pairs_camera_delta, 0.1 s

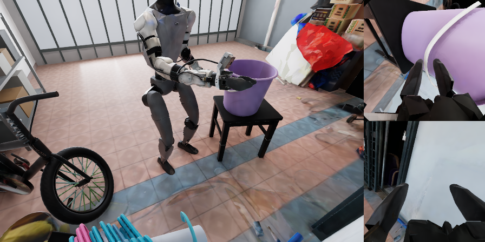R 213 -120 527, 83 21 -51, -55 24 -80, 83. L 247 -275 1182, 84 48 24, 53 -67 -52, 21. Camera 1147, 0 -78 -62

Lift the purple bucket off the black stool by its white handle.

R: position x=+0 y=+0 z=+0 | L: position x=-3 y=+5 z=-1 rotation rx=+0.3 ry=+0.5 rz=+1.5 grip=-1
